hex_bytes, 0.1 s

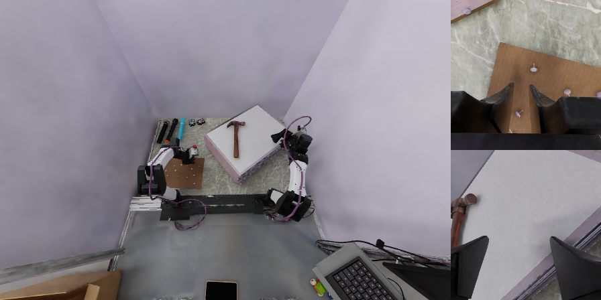R 357 724 520, -18 32 93, 85 52 -2, 87. L -203 901 437, 70 70 16, 20 2 -98, 21. Camera 977, 2 86 51, 100 -3 0

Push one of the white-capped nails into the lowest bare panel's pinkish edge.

8008008008008008000007ED8198167DE7F87EEC0D
